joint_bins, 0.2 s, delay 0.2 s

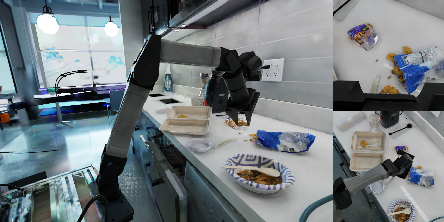R joints -19 114 107 -48 -13 -24, 464 -139 87, 60 3 -80, 13 -99 6, 41. Camera -103 -444 283, 58 78 -23, 80 -60 -4

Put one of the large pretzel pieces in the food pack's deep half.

140 122 123 134 128 131 135
